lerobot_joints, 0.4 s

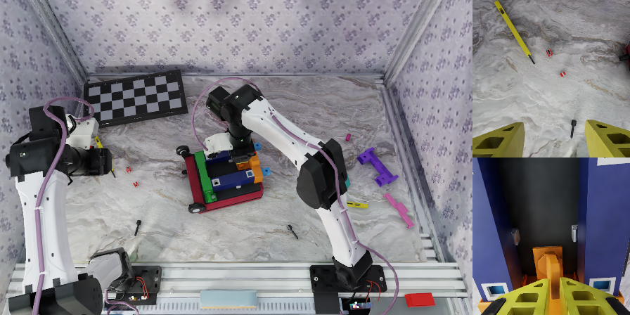R joints 43 128 124 -86 0 -59, 317 -13 129, 1 0 -100, 98 20 1, 6. L joints 13 62 77 -77 6 11, 226 340 256, 47 1 -88, 2 -100 0, 41. Camera -170 -2 953, 50 0 -86, 0 -100 0
{"right_j1.pos": 42.5, "right_j2.pos": 127.6, "right_j3.pos": 124.0, "right_j4.pos": -86.0, "right_j5.pos": -0.1, "right_j6.pos": -59.4, "right_grip.pos": 7, "left_j1.pos": 12.6, "left_j2.pos": 62.0, "left_j3.pos": 76.7, "left_j4.pos": -77.0, "left_j5.pos": 6.5, "left_j6.pos": 11.3, "left_grip.pos": 45}

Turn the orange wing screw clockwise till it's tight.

{"right_j1.pos": 42.3, "right_j2.pos": 126.0, "right_j3.pos": 119.7, "right_j4.pos": -84.5, "right_j5.pos": -0.4, "right_j6.pos": -37.9, "right_grip.pos": 0, "left_j1.pos": 12.6, "left_j2.pos": 62.0, "left_j3.pos": 76.7, "left_j4.pos": -77.0, "left_j5.pos": 6.5, "left_j6.pos": 11.3, "left_grip.pos": 45}
